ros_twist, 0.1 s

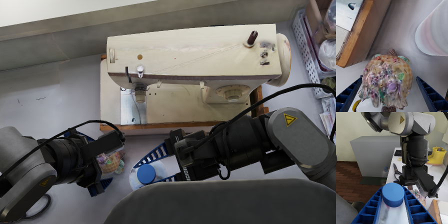R 194 49 223, -27 93 -26, 96 28 1, 37. L 249 166 54, 15 -31 -94, -90 -43 0, 100. Camera 136 4 900, 26 -1 -97, -4 -100 0

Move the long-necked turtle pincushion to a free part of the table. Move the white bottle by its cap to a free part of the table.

right_twist: {linear: {x: 0.000, y: 0.000, z: 0.000}, angular: {x: 0.00, y: 0.00, z: 0.00}}
right_gripper: {position: 0.000}
left_twist: {linear: {x: 0.011, y: -0.020, z: -0.069}, angular: {x: 0.00, y: 0.00, z: 0.00}}
left_gripper: {position: 0.101}
